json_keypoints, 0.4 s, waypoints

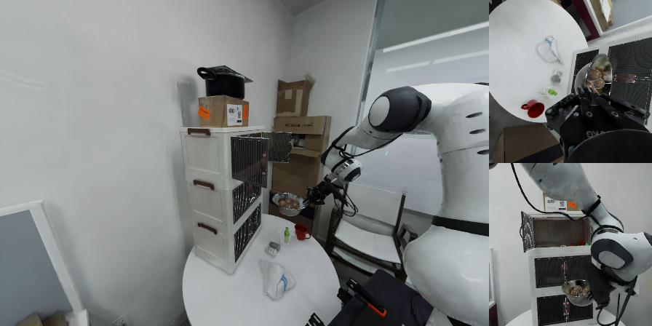R 527 -254 385, 38 59 -72, 53 50 69, 10. Camera 71 404 831, 84 -48 -26, -50 -87 -2
{"arm": {"points": [481.5, -325.1, 470.6, 518.6, -261.9, 374.5, 534.4, -247.0, 395.0]}}

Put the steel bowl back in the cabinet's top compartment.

{"arm": {"points": [517.7, -255.3, 634.6, 555.6, -188.2, 542.1, 565.9, -177.9, 556.0]}}
